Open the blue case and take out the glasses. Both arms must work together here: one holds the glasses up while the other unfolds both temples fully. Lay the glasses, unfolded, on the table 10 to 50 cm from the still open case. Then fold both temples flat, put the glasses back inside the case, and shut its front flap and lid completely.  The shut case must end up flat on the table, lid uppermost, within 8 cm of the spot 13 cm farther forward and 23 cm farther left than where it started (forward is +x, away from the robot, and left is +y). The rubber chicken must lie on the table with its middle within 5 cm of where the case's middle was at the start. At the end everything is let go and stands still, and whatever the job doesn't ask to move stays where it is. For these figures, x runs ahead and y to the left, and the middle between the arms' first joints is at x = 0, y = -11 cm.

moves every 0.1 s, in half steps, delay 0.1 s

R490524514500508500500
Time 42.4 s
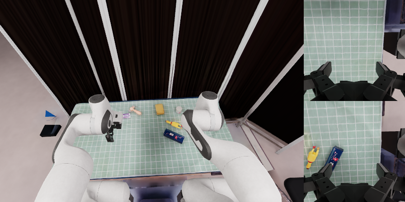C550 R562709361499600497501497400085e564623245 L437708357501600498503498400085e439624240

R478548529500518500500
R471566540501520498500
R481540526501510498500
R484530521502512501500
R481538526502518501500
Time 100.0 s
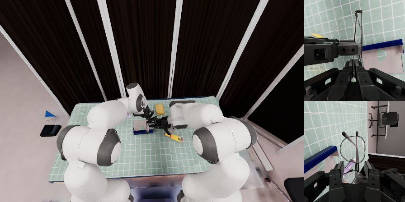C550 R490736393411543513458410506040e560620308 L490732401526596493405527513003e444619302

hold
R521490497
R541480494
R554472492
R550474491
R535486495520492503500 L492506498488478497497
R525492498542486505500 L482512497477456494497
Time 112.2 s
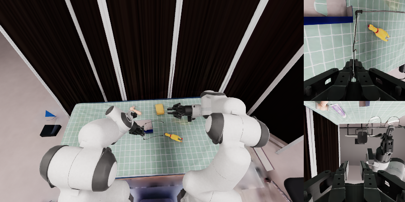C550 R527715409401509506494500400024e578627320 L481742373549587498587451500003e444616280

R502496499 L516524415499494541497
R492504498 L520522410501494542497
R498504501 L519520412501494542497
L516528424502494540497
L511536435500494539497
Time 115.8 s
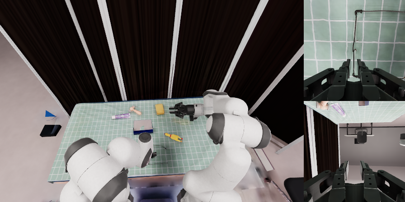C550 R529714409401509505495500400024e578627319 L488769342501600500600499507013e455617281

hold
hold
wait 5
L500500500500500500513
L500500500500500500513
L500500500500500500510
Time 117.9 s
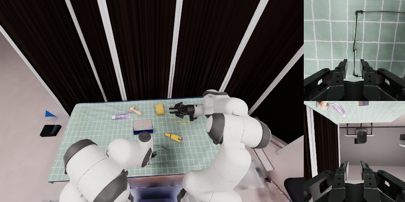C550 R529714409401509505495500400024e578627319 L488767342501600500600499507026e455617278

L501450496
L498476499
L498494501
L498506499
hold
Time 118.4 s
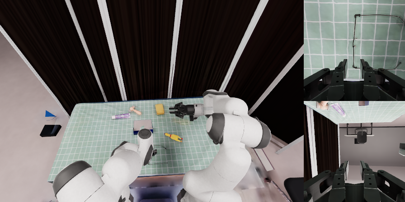C550 R529714409401509505495500400024e578627319 L488759341501600500600499507026e455618263

hold
hold
L499518502502500501492
L500530500501502502492
L500532500501502502494
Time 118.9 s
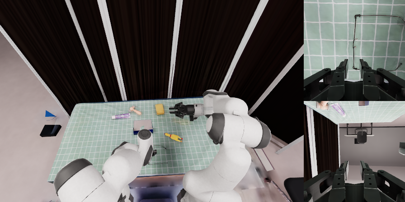C550 R529714409401509505495500400024e578627319 L488761341501600500600499506020e455618265

L499522504
L499516502
L500516500
L500512500
L499510502
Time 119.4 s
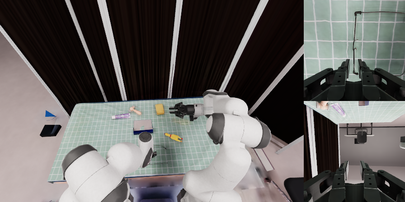C550 R529714409401509505495500400024e578627319 L488767342500600501600500506017e456617275

L500512500
L500516500
L500512500
L500504500500500500483
L500500500500500500483
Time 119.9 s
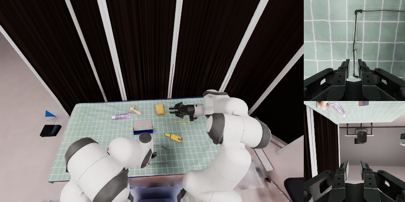C550 R529714409401509505495500400024e578627319 L488770342500600501600500506015e455617281

L500498500500500500487
hold
hold
hold
hold
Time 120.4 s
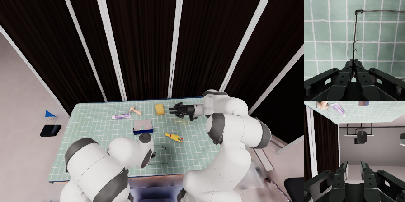C550 R529714409401509505495500400024e578627319 L488770342500600501600500506003e455617279

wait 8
R498502483 L500472500
R495506465 L500444500
R494508451 L501426502
R496506453 L499434502
R497506458 L490452522498500491497
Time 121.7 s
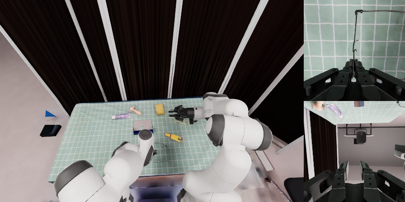C550 R528715402401509505495500400024e577625316 L488758342500600501600500505003e455618262

R497508458 L488456538498502483497
R495508457 L484468552498504475497
R496504460 L485476558498504470497
R499502473 L491490543500504477497
R498502475 L488492544500504477497
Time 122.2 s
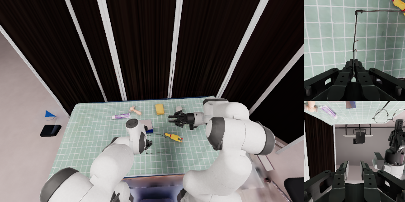C550 R527718392401509505495500400024e575622312 L485748354519598500598481503003e451618261

R498504470 L489486555500504475497
R496504470 L486486552500504477497
R498504468 L484490552498504477497
R498504468 L489486555499504473497
R498504470 L486488552500502477497
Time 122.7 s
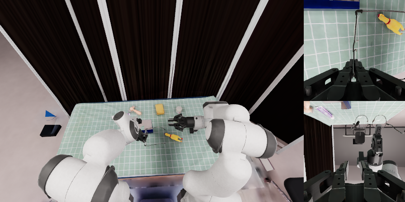C550 R526719386401509505495500400024e574621308 L482744366540592499592460499003e446616274

R498504470 L482490553497504479497
R498504468 L488486553498504475497
R498506470 L484486552500502477497
R489504480 L481494547499504479497
R481500493 L494492538499504481497
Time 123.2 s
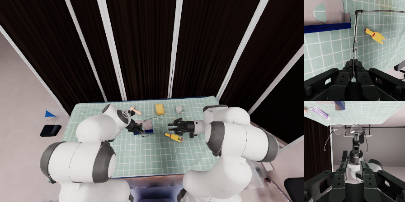C550 R525721379401508505495500400024e572620305 L478740380559581498581441497003e442616288

R477502494 L489490543499502481497
R481504493 L485496533499502487497
R491502495 L493500517498502493497
R488500499 L498502506
R483500502 L498504499
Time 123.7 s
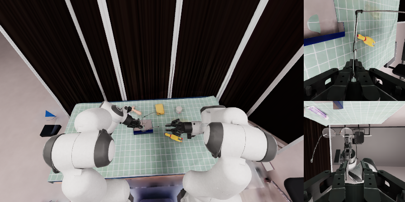C550 R521721378400508505495500400024e571619305 L477738388569573496572431495003e439618297

R480502499 L496506499
R484502500 L496506499
R488502499 L496506499
R485502500 L496504499
R486502498
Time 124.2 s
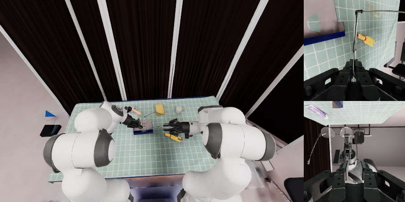C550 R517721378400508505495500400024e570619305 L477738388568573495573431496003e439618297

R492502500
hold
hold
hold
R482502499 L500502500500498500497
R462506502
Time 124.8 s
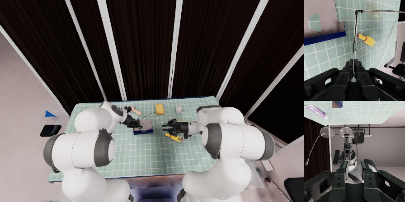C550 R515721378400508505495500400024e569619305 L476738388568573495573432496003e439618297

R456508503 L500502500
R466506503 L499500502502502499497
R480508505 L497504503513512497497
R482512504 L495506505519520497497
R477520508 L492510508528530497497
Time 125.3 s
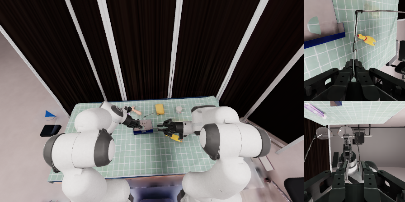C550 R507723379401509505495500400024e567620307 L476739388568573496572432487003e439618298

R476522512 L488510513535538499497
R476524521 L488512515540542498497
R475524522 L488512515542544497497
R478522527 L492510516542546497497
R480520530 L492508521542546497497
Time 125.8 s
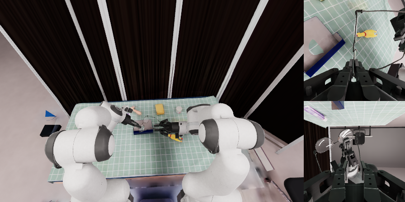C550 R501729383401509505495500400024e568623314 L474741391568573496556444439003e438619302

R483516533 L494506521542546499497
R486514536 L495506519542546499497
R495510536 L497504518540546498497
R501508535 L499502518540544498497
R502506530 L500502516534536497497
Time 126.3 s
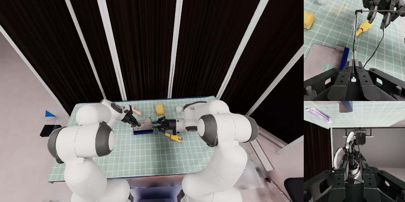C550 R498732391401508506494500400024e570627322 L473742396568573496520476405003e437621306

R501504527 L500500515528530497497
R499502520 L501500511523526498497
R499500518 L503498511519522499497
R501500511 L501500504513516499497
R502502509 L499500504508510500497
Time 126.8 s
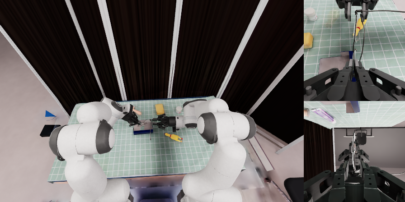C550 R498733397401508506494500400024e571629325 L473742399568573496495499400003e437621308

R506502500 L498502499500502500497
R510502494 L499502498494494500497
R525498490 L499502496492492500497
R536494489 L499502496494494500497
R548474513 L497502489477476502497
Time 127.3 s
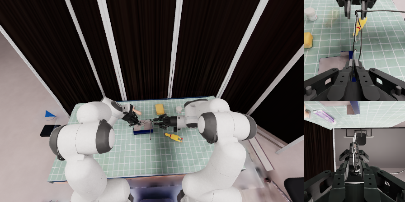C550 R501733397401509506494500400024e572629325 L473742399568573495496497400003e436621308

R552458537 L495502480460456502497
R547454548 L496500476456452503497
R543462540 L500498477456452503497
R532474527 L504496478455452505497
R528476526 L504496478454452502497
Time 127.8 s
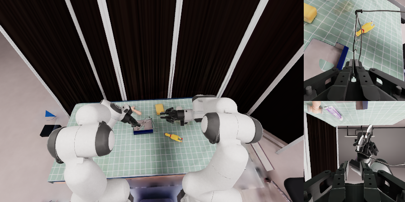C550 R514723406401509506494501400024e575628323 L473742394569573496536461415003e437620305

R522482520 L506494479456452503497
R517488515 L508492479456452503497
R509496505 L511488480455452505497
R504500499 L511488482455452505497
R494506492 L512488487456452503497
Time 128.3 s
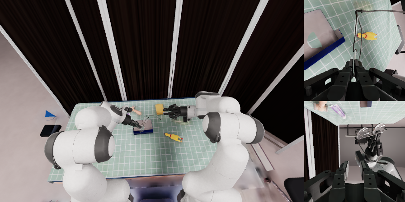C550 R518720411401509506494500400024e576629323 L475740389569573496567435464003e438618300

R489512489 L513488489456452503497
R490510491 L510492494475474502497
R496504499 L505496497496496501497
hold
L496502499
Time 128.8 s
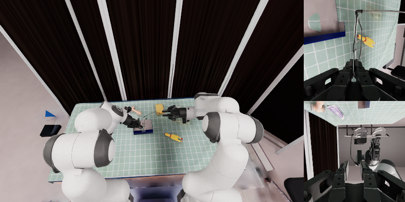C550 R517722409400509505495500400024e576629324 L477738388569573496573431498003e439618297

hold
hold
hold
R483504502 L501500498496496501497
R467506501 L502500499492492500497
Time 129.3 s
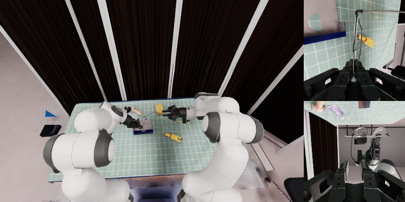C550 R517721409401509505495500400024e575629324 L476738388569573496573431499003e439618297

R458510501 L502498499492492500497
R467508501 L502498499496496501497
R481510501 L504494499489488501497
R484514500 L507492498481478501497
R476520496 L511488497472470503497
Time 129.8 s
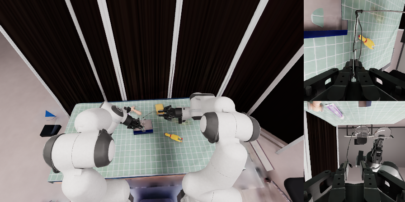C550 R509723409401509505495500400024e573629325 L477738387569573496572432513003e439618297

R473522493 L516488496464462503497
R473524486 L516484500460458502497
R476524483 L516484502458456501497
R477524477 L517482507458454503497
R476520475 L519484507458454503497
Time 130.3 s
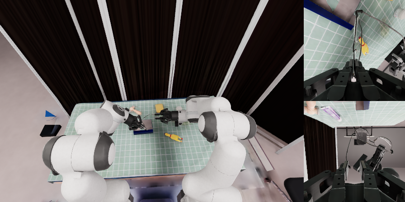C550 R502729406401509505495500400024e572631327 L480735387569572496559448562003e440617295

R479518470 L516486510458454503497
R482516468 L513488512458454503497
R493510465 L512488516460456504497
R499506465 L514490516460458504497
R500502469 L509494515466464503497
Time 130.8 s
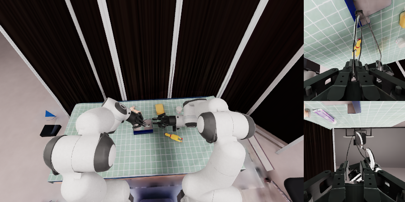C550 R498733398401509505495500400024e571630326 L484732390568573497524482595003e441617294

R499500473 L505496514472470503497
R497500479 L505496512477474502497
R499498481 L506498510481480501497
R499498487 L504500507487486501497
R499498489 L503500505491490502497
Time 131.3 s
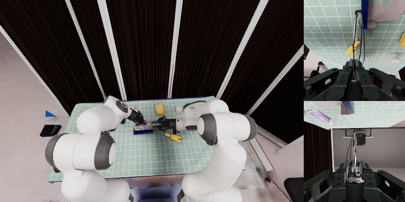C550 R498733392401509505495500400024e570628323 L485731393568573497500505600003e441617296

R505498497 L501498502498498499497
R512498503 L501498498506506500497
R526496505 L499500498506508500497
R537496502 L499500498506506500497
R525498500
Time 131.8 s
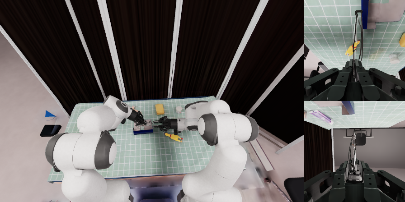C550 R502733392401509506494500400024e571628323 L485731393568573496501504600003e441617296

R506498500
R492500498
R496500499
hold
hold
